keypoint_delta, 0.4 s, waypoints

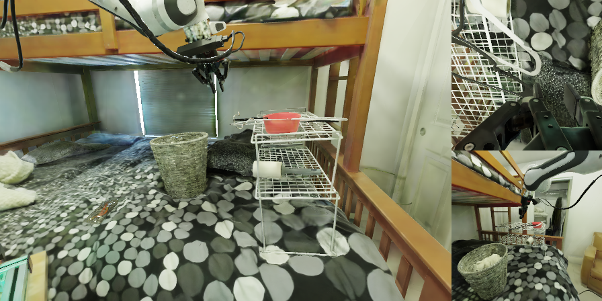R -29 25 830, 29 92 28, -94 22 25, 30. Camera 511, 0 30 95, 100 1 0

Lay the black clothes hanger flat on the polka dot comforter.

R635512434478519444487506486
